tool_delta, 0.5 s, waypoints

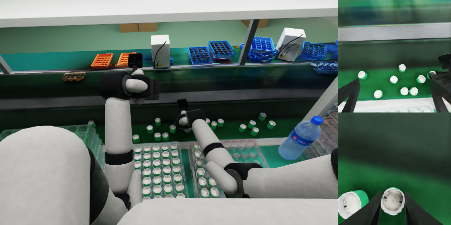R 55 646 549, -15 80 58, 97 0 24, 28. L -107 377 482, 1 66 75, 100 0 -1, 89. Base. Camera 673, -1 71 70, 100 2 0

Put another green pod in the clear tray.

R508500488500500500495 L500500500500501500500 B500500500
